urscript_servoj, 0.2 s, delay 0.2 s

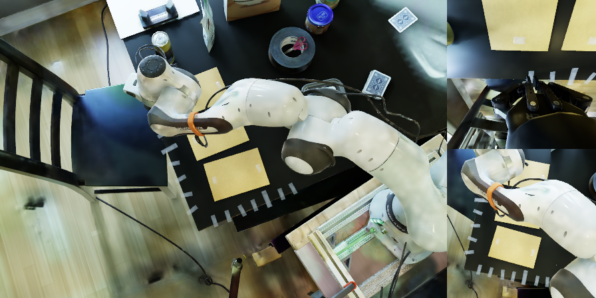R joints 26 75 11 -49 -5 129 -50, 675 444 23, 3 15 -99, -99 13 -1, 13. Camera 152 485 1383, 22 -12 -97, -54 -84 -1
servoj([0.4562, 1.3123, 0.1934, -0.8546, -0.0854, 2.2536, -0.8744])
rq_move(218)

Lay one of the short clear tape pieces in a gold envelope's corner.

servoj([0.3492, 1.1125, 0.1453, -1.2144, -0.1400, 2.5351, -0.9216])
rq_move(246)
